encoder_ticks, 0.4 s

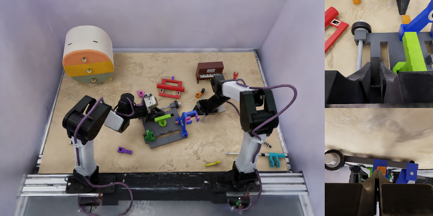R joints 9 113 69 -47 -32 75, 309 -138 42, -10 53 -84, -93 -35 -11, 0. L joints -27 113 38 54 44 15, 326 14 46, 28 -92 -25, -96 -29 1, 14. Camera -162 13 966, 49 -1 -87, -1 -100 0
2145,3331,2832,1515,1682,2904,0,1744,3331,2477,2668,2551,2216,14

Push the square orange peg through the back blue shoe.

2156,3340,2816,1512,1660,2906,0,1741,3328,2483,2684,2545,2211,0
